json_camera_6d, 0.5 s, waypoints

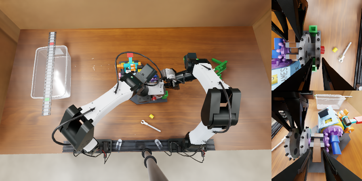R 130 -37 821, -83 25 51, -9 -95 31, 33. L 69 23 793, 39 24 89, 8 95 -29, 25. Camera 894, -1 -30 -95
{"right": {"position": [0.130, -0.037, 0.821], "rotation": [-0.558, -0.210, -0.803, -0.091, -0.946, 0.311], "gripper": 0.033}, "left": {"position": [0.069, 0.023, 0.793], "rotation": [0.918, -0.185, -0.352, 0.081, 0.953, -0.291], "gripper": 0.025}}

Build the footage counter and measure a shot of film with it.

{"right": {"position": [0.155, -0.043, 0.808], "rotation": [-0.591, -0.231, -0.773, -0.071, -0.939, 0.335], "gripper": 0.033}, "left": {"position": [0.055, 0.023, 0.769], "rotation": [0.923, -0.186, -0.337, 0.079, 0.948, -0.308], "gripper": 0.026}}
